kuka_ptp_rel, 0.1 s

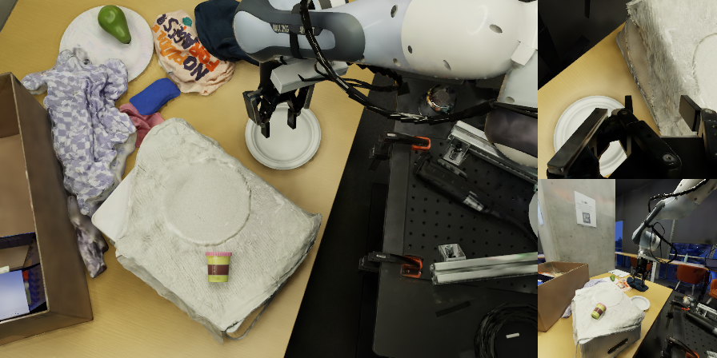R joints 14 38 -35 -104 53 108 1, 580 -53 219, -9 53 -84, 76 58 28, 56. Camera 513 372 1274, 6 -29 -96, -98 -19 0

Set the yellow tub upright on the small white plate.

PTP_REL {A1 0.06, A2 0.66, A3 0.56, A4 1.54, A5 0.49, A6 -1.63, A7 2.87}
GRIP(67.4)
